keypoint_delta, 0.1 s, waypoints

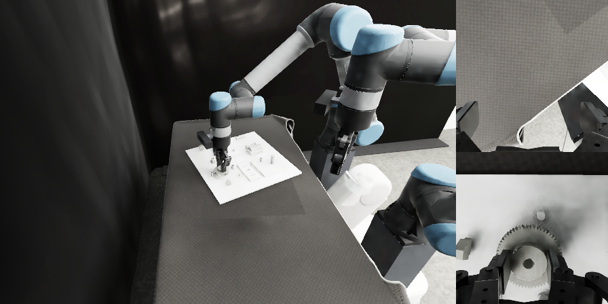R -31 640 816, 0 100 0, -45 0 89, 31. L 274 384 503, 0 100 0, 54 0 84, 85. Camera 696, 0 57 82, 100 1 0

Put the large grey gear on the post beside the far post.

R499502502486500527514500472
